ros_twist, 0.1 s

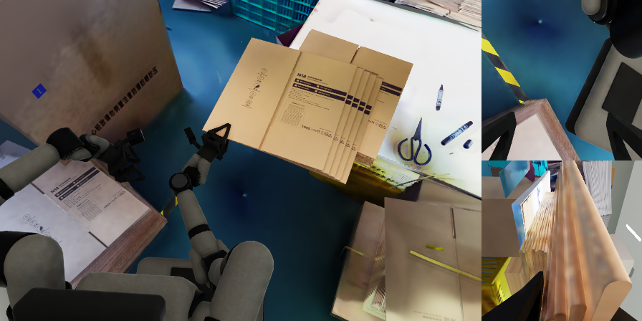R 559 -93 511, 85 -53 1, 0 1 100, 28. L 398 169 519, -1 -52 -85, -85 -45 29, 78. Camera 3 -196 1415, 44 5 -90, 6 -100 -3

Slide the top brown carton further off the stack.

right_twist: {linear: {x: 0.001, y: -0.002, z: -0.014}, angular: {x: 0.07, y: 0.08, z: 0.00}}
right_gripper: {position: 0.000}
left_twist: {linear: {x: 0.019, y: -0.001, z: 0.001}, angular: {x: -0.12, y: 0.07, z: 0.15}}
left_gripper: {position: 0.077}
